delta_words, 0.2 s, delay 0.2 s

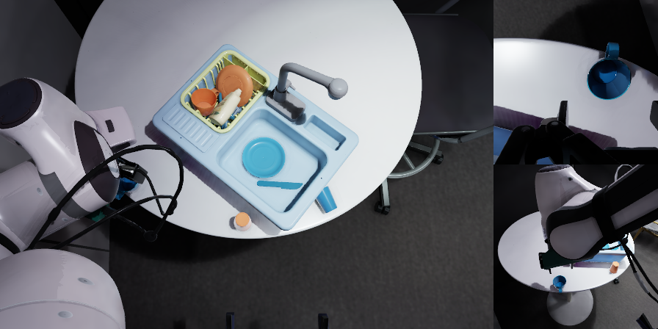R -265 710 203, 1 100 4, -93 0 36, 80. Camera 821, 0 96 29, 100 0 0

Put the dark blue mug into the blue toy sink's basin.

R left 12 down 7 tipnear 2 cw 3 tipleft 1 close 1
